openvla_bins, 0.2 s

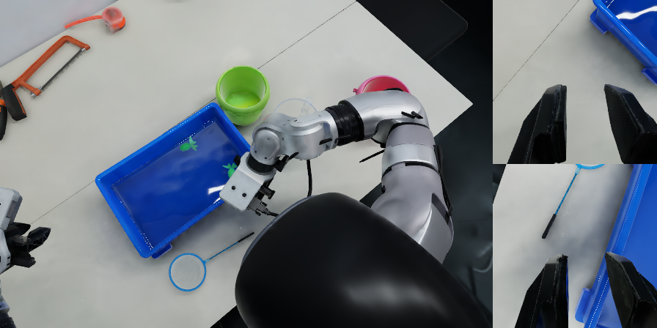R -9 69 627, -30 67 68, -84 -52 14, 30. L -337 105 531, 4 -15 99, 98 18 -1, 31. Camera 726, 0 -31 -95

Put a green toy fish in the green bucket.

124 111 133 146 140 110 100 128 128 128 128 128 128 98
